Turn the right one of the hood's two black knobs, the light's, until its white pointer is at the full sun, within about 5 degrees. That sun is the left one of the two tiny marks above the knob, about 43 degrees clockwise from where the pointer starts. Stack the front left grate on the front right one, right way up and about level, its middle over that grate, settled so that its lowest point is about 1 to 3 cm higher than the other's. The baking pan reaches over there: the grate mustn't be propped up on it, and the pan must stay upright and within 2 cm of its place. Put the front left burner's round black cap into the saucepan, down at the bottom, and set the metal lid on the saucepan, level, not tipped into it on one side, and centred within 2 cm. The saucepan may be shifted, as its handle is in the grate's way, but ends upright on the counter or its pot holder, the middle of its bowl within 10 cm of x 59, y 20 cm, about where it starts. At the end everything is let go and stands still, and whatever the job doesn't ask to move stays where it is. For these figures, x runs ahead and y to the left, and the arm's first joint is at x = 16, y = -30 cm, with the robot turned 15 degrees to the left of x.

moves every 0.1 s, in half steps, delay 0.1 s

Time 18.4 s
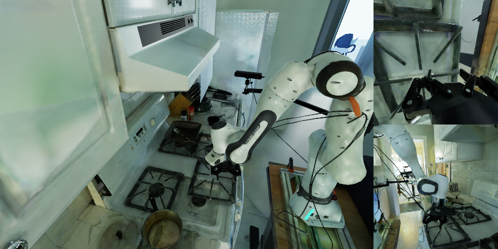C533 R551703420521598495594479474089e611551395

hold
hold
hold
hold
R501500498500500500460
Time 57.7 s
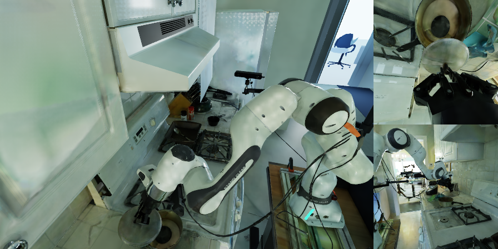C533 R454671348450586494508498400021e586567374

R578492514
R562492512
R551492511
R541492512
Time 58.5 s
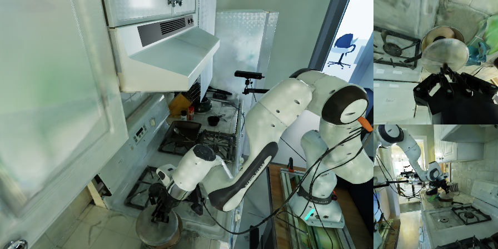C533 R468673350450586494508498400021e594560375

R521490508
R518490506
R513488506
R508488506
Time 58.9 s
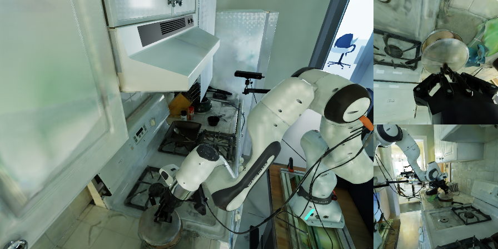C533 R470673350450586494507498400021e595559375

R507488507
R505488506
R505488506
R505490503
R503492502
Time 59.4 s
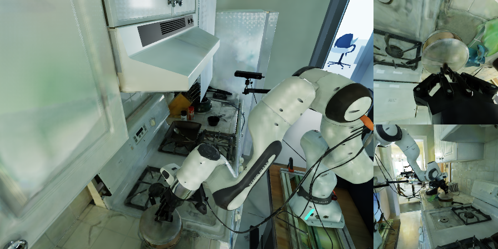C533 R471672350449586494507498400021e596559375

R503496502
R502500501
hold
hold
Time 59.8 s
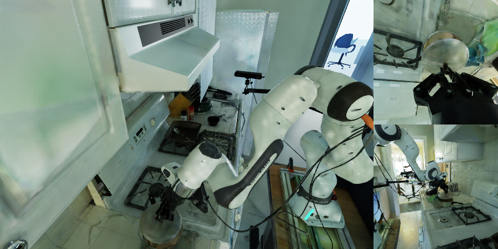C533 R471671351449586494507498400021e597558375

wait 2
R493516500500500503490
R488530499501500506490
R488538499499500509490
R491546499499500509490
R494544498498500506490
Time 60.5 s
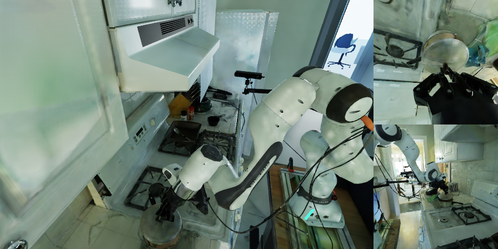C533 R471674351447584494508498400021e596559374

R497536498
R501526498
R506520499
R510516500
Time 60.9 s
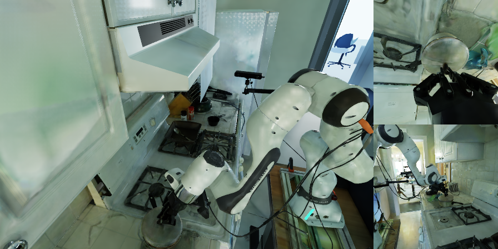C533 R472678351446584494508498400021e594560373

R514514500
R514512500500500500490
R513510502500500497490
R509512501501502491490
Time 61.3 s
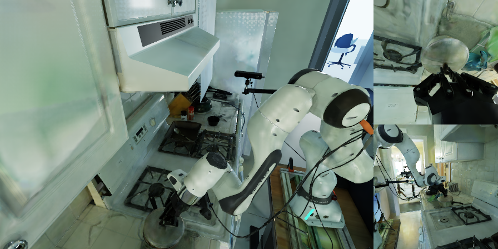C533 R474680351446584494508498400021e594560372

R507516500501502488490
R502518501500502483490
R493518500501500481490
R486512500501500481490
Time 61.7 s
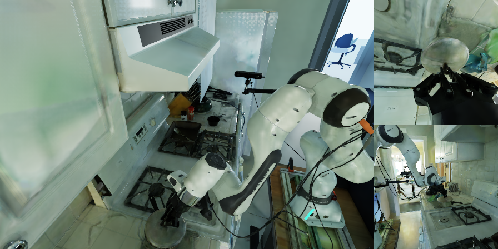C533 R475682351450586494507498400021e594560373

R480510501502500484490
R477512498502500484490
R475514497500498486490
R478514497500498490490
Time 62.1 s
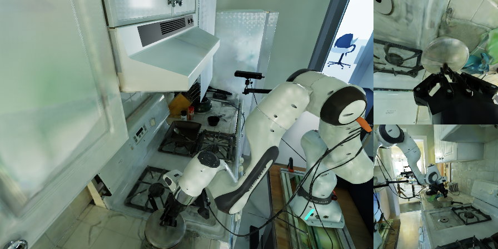C533 R474681351455589496506498400021e593561375

R481514496500498493490
R483514496499498494490
R486514495499498494490
R486512495499498494490
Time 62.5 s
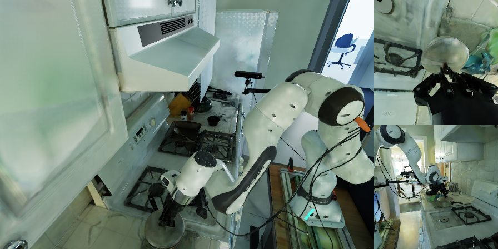C533 R473682351456590496506498400021e592561375

R487508498
R488506499
R493502500
R496500499
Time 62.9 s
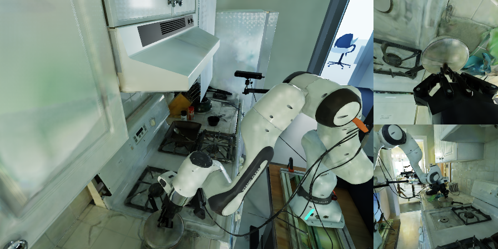C533 R472683351458590495507498400021e591562375

hold
hold
hold
hold
R500500500500500500526
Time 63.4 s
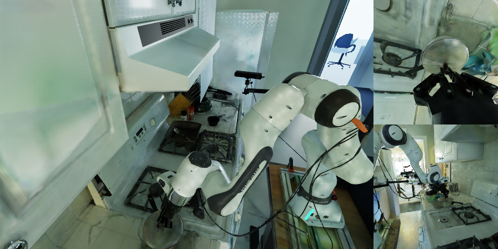C533 R471683351458591495507498400021e590563375

R500500500500500500526
R500500500500500500526
R503502500500500500517
R521460498500500500508
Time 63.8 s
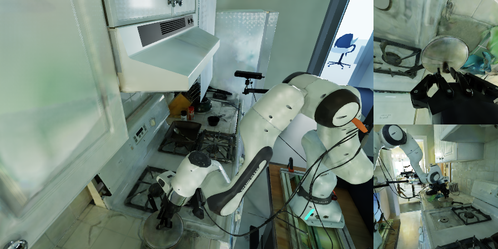C533 R471683351457590495507498400043e591562375

R540418496
R560386523508496503500
R579368551515494506500
R593368583521492508500
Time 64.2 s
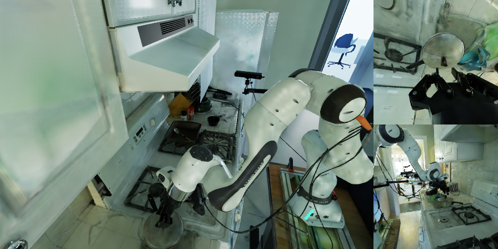C533 R471674351456590495508499400047e595559376

R584410572515496506500
R585418577515496506500
R586420579519494508500
R588408590522492511500
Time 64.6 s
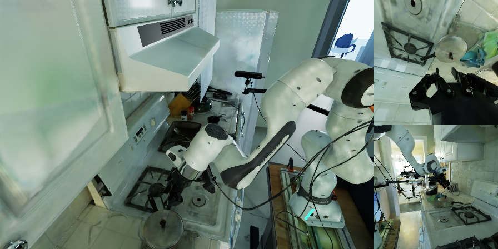C533 R479656363451587502514510401047e612551383

R591396599522494511500
R596390603521494512500
R596390603522492513500
R596392603525490513500
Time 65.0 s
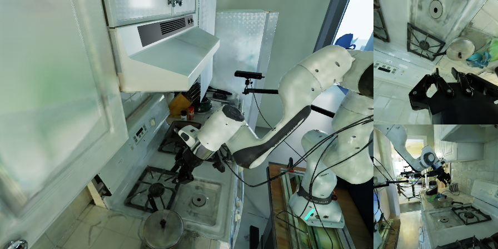C533 R486642376446584509516520403047e626547388

R596396600525488513500
R594396599525488513500
R593398598525488513500
R591400599525488513500
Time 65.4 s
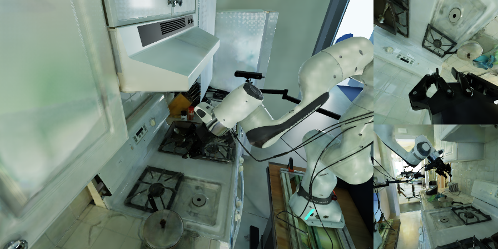C533 R496623393439577517519535408047e647547394

R590402598525488513500
R589402595525488513500
R586404593525486513500
R584404592525486513500
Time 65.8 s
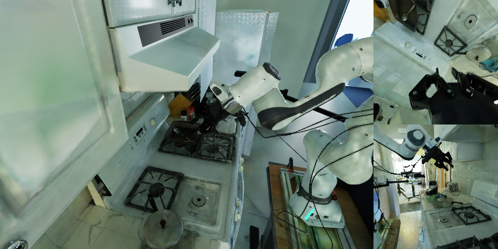C533 R505606409433571523520547414047e664551397

R583406591524486515500
R580406591524488515500
R578408590525488513500
R577410589525488513500
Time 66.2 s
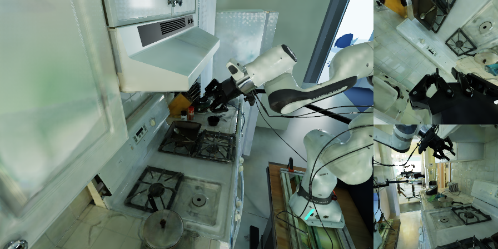C533 R515589424426562527521558422047e678557400

R574408589525486513500
R571404590525488513500
R567402592525488513500
R563400591525488513500
